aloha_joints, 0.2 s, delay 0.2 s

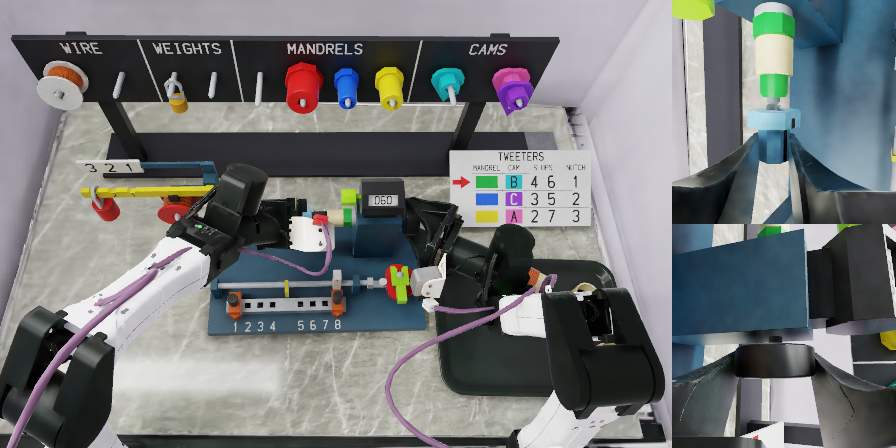R joints 4 105 33 60 -56 -88, 409 -157 126, 48 87 -11, 23 0 97, 64. L joints -28 102 70 -11 24 63, 406 42 132, 39 -69 -61, -85 -1 -53, 26. Camera -24 5 951, 46 -3 -89, -2 -100 3
[-0.486, 1.773, 1.222, -0.187, 0.427, 1.099, 0.30, 0.065, 1.832, 0.583, 1.039, -0.986, -1.538, 0.75]

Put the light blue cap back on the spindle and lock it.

[-0.511, 1.792, 1.241, -0.174, 0.410, 1.078, 0.00, 0.065, 1.832, 0.583, 1.039, -0.986, -1.538, 0.26]
